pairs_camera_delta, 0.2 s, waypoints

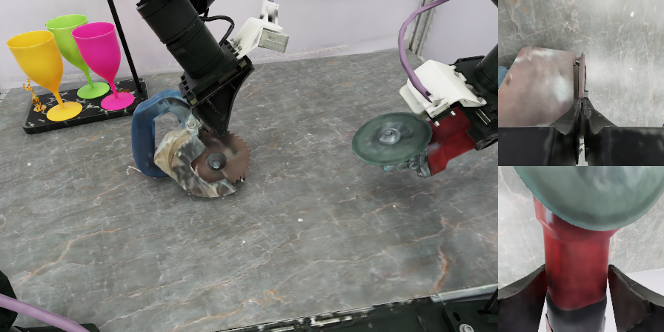R 304 -57 474, -16 54 82, -33 -82 47, 62. L -40 -62 515, 51 62 60, 27 55 -79, 4. Camera 441, -4 -73 -68

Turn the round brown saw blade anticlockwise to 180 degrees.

R: position x=+0 y=+0 z=+0 rotation rx=+0.0 ry=-0.1 rz=+0.0 grip=-41 | L: position x=+0 y=+1 z=-4 rotation rx=+0.0 ry=+0.9 rz=-0.4 grip=+40
